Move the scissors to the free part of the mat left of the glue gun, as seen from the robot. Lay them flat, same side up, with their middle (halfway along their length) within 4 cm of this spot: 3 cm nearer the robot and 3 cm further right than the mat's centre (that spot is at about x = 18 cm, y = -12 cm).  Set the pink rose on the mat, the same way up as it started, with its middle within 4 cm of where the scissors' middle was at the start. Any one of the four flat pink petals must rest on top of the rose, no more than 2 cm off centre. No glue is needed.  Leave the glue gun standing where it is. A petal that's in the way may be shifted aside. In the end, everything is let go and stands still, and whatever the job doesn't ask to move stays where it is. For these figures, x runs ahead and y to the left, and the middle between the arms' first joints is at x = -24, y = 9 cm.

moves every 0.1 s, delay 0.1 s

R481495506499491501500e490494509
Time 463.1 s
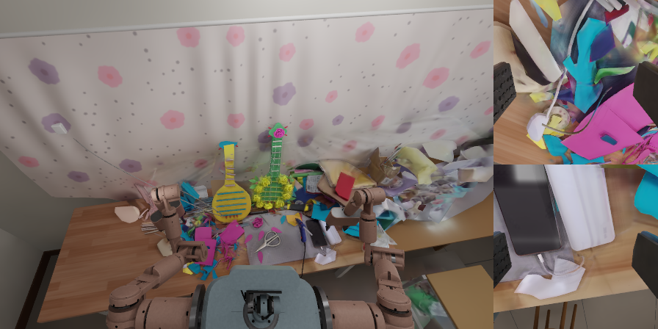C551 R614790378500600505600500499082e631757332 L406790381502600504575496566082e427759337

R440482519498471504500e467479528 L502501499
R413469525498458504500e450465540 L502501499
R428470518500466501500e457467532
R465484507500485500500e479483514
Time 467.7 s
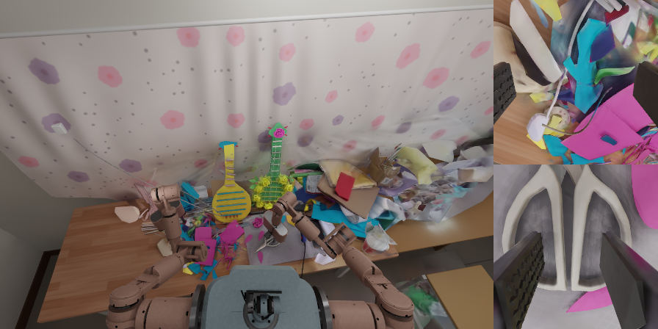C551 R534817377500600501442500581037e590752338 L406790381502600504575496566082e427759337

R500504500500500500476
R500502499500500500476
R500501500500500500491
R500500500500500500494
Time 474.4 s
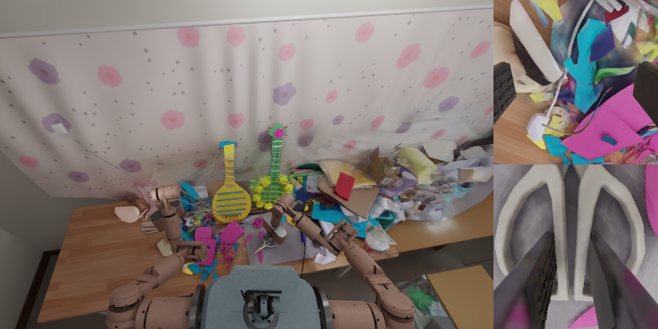C551 R533821376500600500441500581019e592750341 L406790381502600504575496566082e427759337

R500500500500500500494
R500500500500500500494
R500494500500500500504
R500488500
R500486500
R500485501
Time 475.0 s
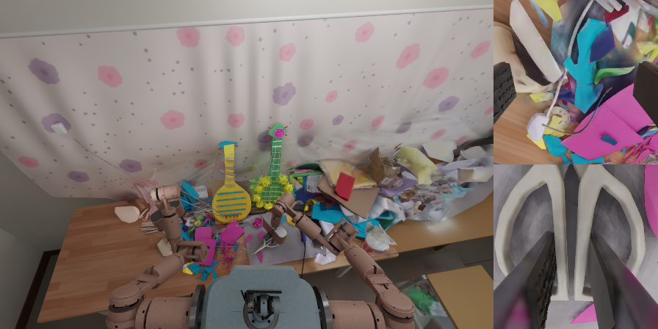C551 R534819375501600500441500580019e592749341 L406790381502600504575496566082e427759337

R500485501
R500489500
R500489500
R500487500
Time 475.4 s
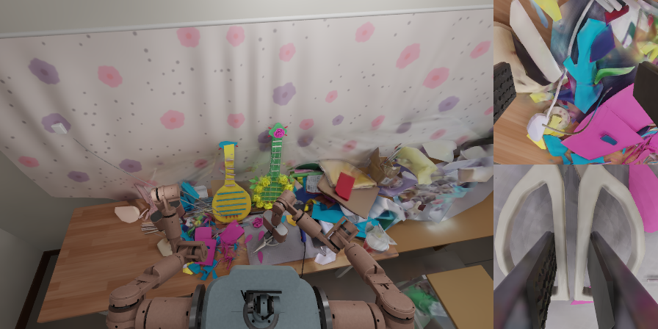C551 R533813375501600500441500580019e592747342 L406790381502600504575496566082e427759337

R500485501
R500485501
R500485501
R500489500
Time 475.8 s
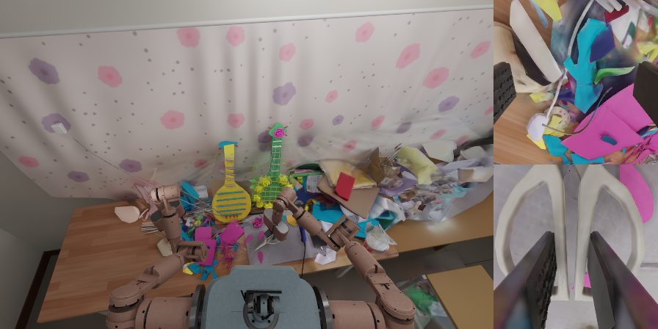C551 R534807376501600500441500581019e592745344 L406790381502600504575496566082e427759337

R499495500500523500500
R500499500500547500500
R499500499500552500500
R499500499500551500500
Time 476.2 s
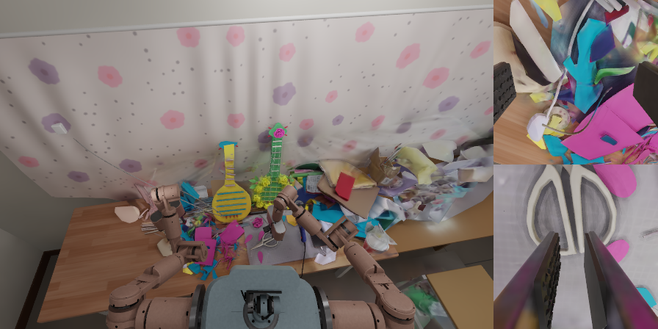C551 R534805376501600501484499599015e590746343 L406790381502600504575496566082e427759337

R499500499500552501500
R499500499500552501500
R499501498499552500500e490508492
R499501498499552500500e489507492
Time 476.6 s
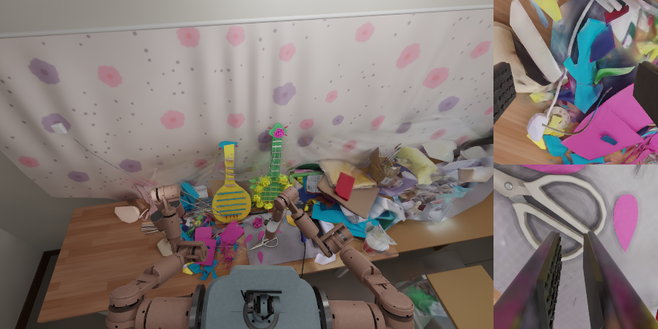C551 R534805376501600501561499579013e584751338 L406790381502600504575496566082e427759337

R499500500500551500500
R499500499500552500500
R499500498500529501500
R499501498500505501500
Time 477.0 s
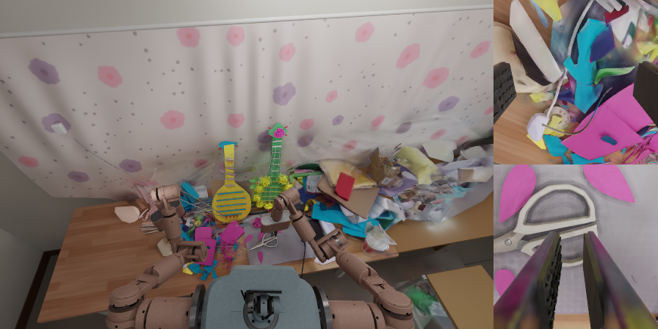C551 R534805376501600501598499517013e579754335 L406790381502600504575496566082e427759337

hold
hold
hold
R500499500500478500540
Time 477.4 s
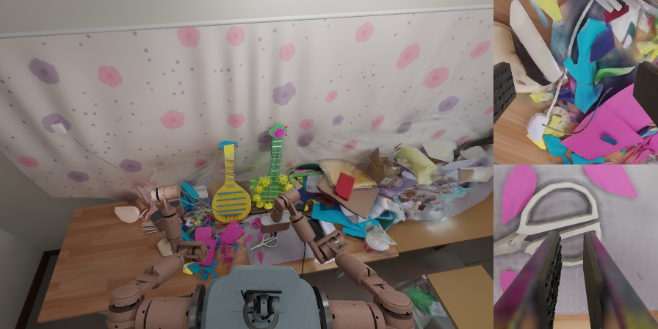C551 R534805376500600501599500515013e579754334 L406790381502600504575496566082e427759337

R500500500500457500540
R501500501500453499517
R501499502500453499500
R501499502500453500500
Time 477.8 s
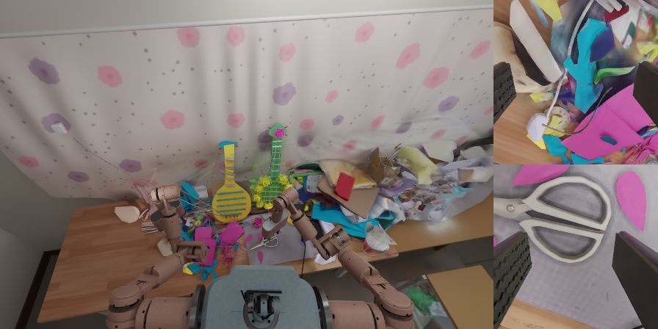C551 R533805375500600500572500569054e583752338 L406790381502600504575496566082e427759337

R502499501501454500500
R502500501501454500500
R501500501500453500500
R501499501500453500500
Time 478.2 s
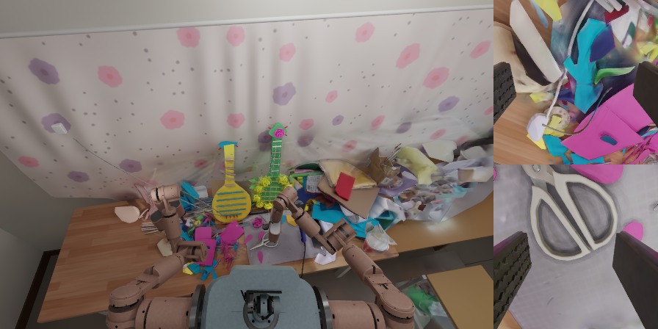C551 R533805375500600500516500599055e588748341 L406790381502600504575496566082e427759337

R501499502500453500500
R501499502500475499500
R501500501501497499500
hold
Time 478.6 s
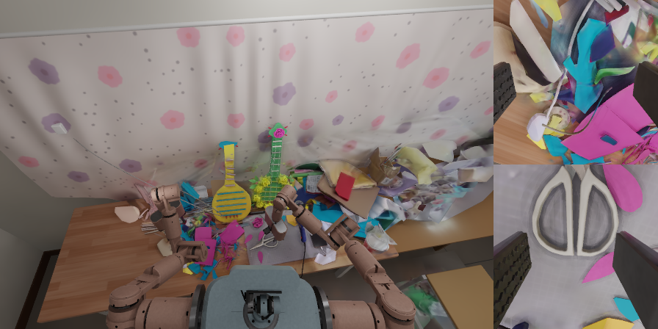C551 R533805376501600500458500591055e592743345 L406790381502600504575496566082e427759337

hold
hold
hold
R500506500500500500481
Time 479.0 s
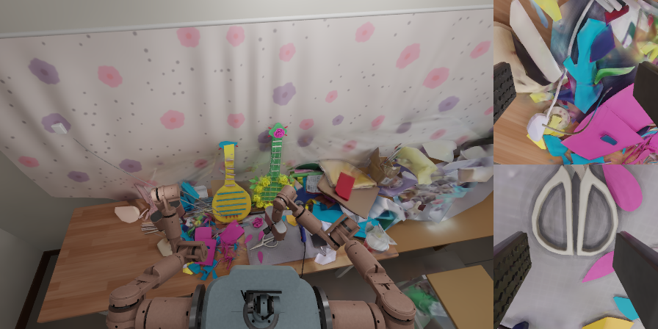C551 R533805376501600500458500591055e592743345 L406790381502600504575496566082e427759337

R499511500500500500481
R498513500500500500493
R498513500
R498512500
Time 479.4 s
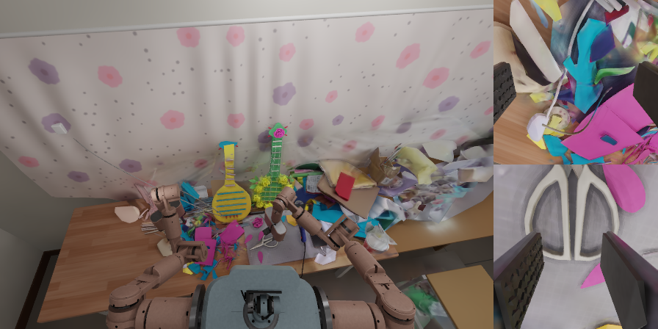C551 R533808376501600501458500591037e592744344 L406790381502600504575496566082e427759337

R498511499
R498509499
R499508500
R499508500
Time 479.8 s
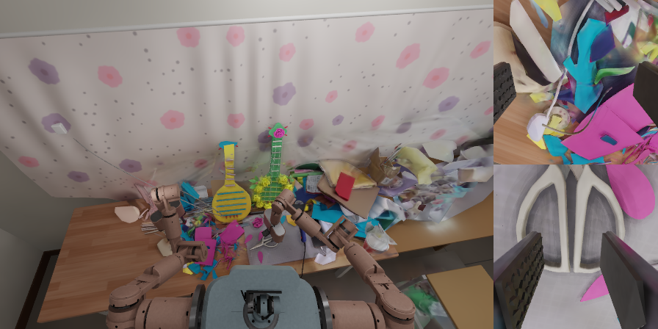C551 R532813376501600501458500591037e591746343 L406790381502600504575496566082e427759337

R499507500
R499506499
R499505499
R500505500
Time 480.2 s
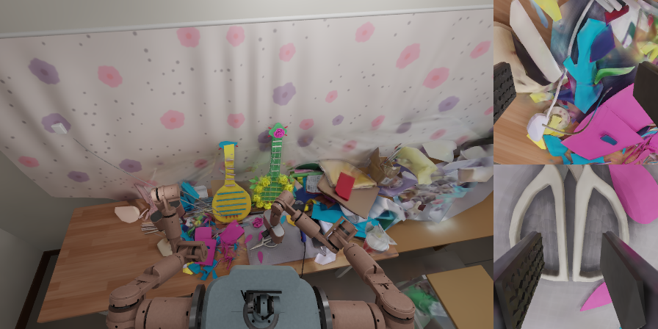C551 R532816376501600501458500591037e591747342 L406790381502600504575496566082e427759337

R500505500
R500505500
R500504500
R500503500
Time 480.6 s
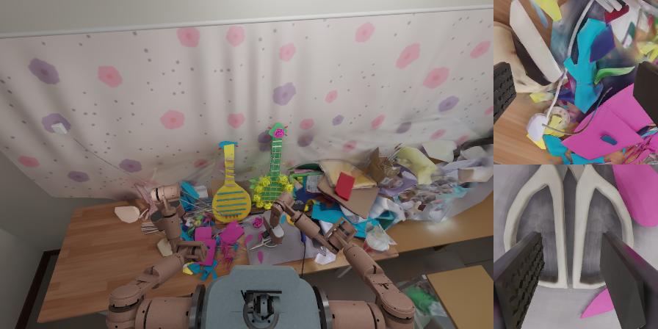C551 R532817376501600501458500591037e591748342 L406790381502600504575496566082e427759337

R500503500
R500503500
R500503499
R500503499
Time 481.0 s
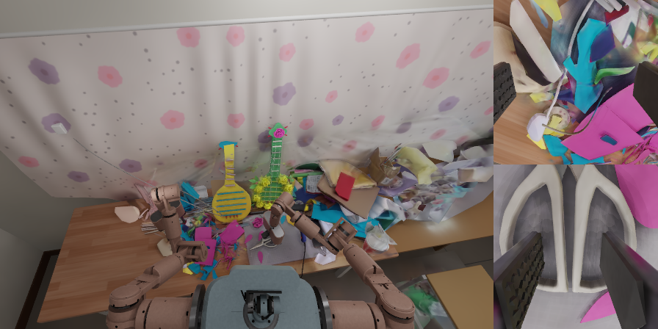C551 R532819376501600501458500591037e591748341 L406790381502600504575496566082e427759337

R500503500
Re502497502
R500501500e502497502
R500502500
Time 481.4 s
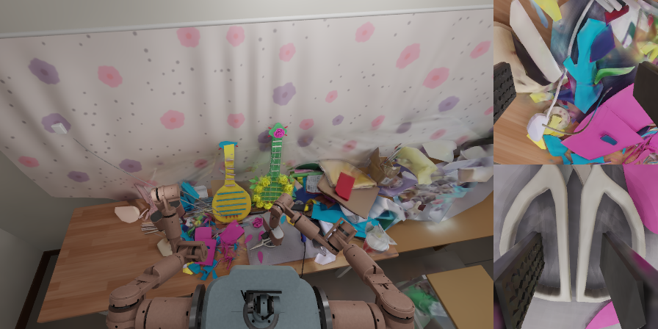C551 R532820375501600500458500591037e591749341 L406790381502600504575496566082e427759337

R500502500
R500502500
R500503500
R500503500
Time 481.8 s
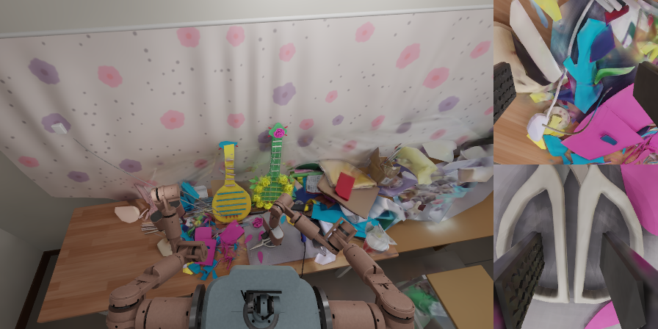C551 R531820376501600500458500591037e591748341 L406790381502600504575496566082e427759337

hold
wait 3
R500500500
R500499500
R499499500500500500472
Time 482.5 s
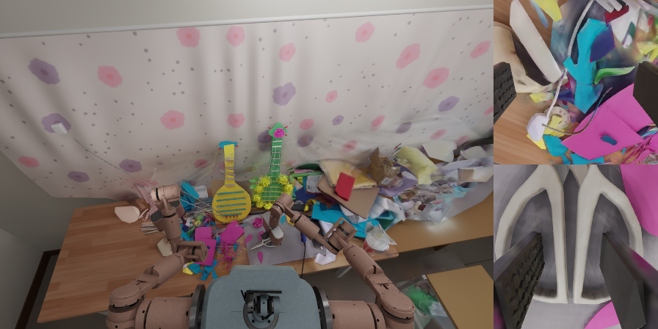C551 R531821376500600500457500590037e591748341 L406790381502600504575496566082e427759337

R500500500500499500472
R500500501500500500490
R500500501500500500490
R500500500500500500490
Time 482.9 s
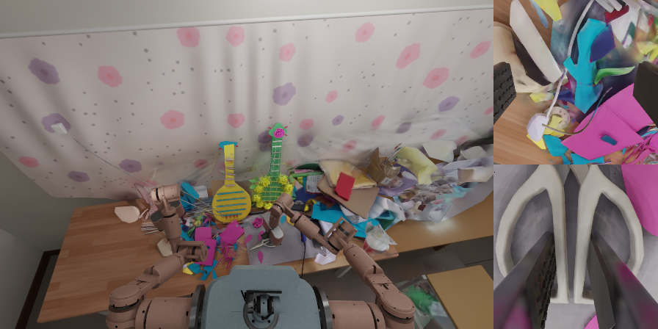C551 R531821376501600500457500590020e591748341 L406790381502600504575496566082e427759337

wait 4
R500494500
R500488500
R500487500
R499492501
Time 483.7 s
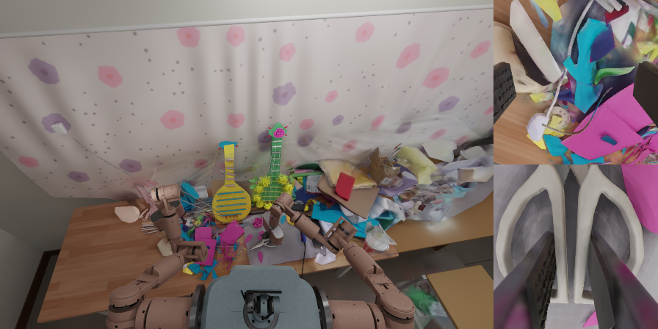C551 R532819375501600500457500590019e591748342 L406790381502600504575496566082e427759337

R499498500
hold
hold
R505500497500507501490
R511500494500514501490
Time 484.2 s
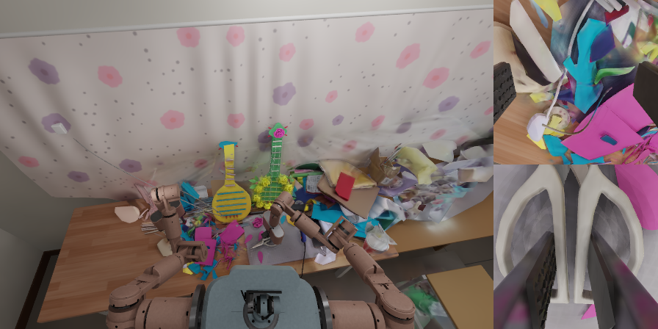C551 R532817376501600501459500591019e591747342 L406790381502600504575496566082e427759337

R510501495500511500490
R509501495500511500490
R511500493499515500490
R510501494499511500490
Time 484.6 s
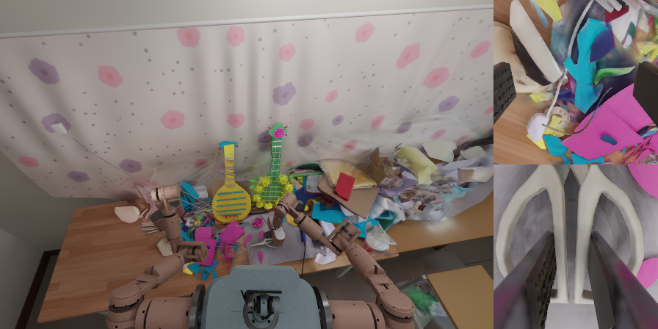C551 R535817374500600501475499597019e595750341 L406790381502600504575496566082e427759337

R509500495500511500490
R511500493500514500490
R509501494500511500490
R510501494500511500490
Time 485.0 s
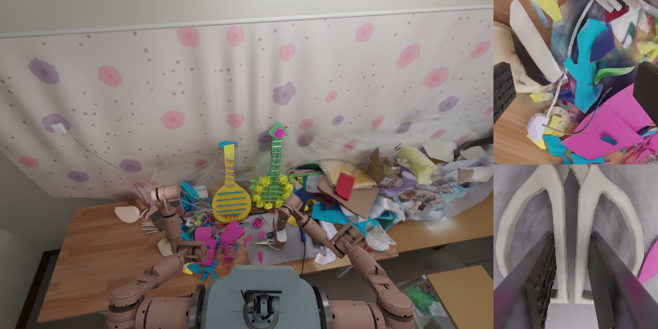C551 R539816371500600500497500600019e599753339 L406790381502600504575496566082e427759337

R512500493500514500490
R509501495500511500490
R508501495500511500490
R510500494500513500490
